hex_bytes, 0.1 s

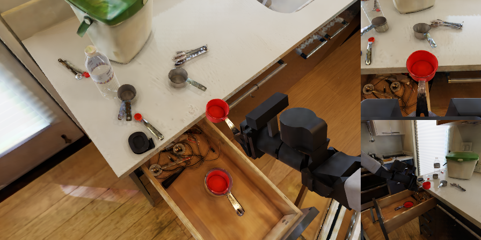R 164 558 235, -51 56 66, 79 0 61, 18. Camera 615, 1 89 45, 100 -1 0

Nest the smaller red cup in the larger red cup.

7607A87AF8007BC804FFF
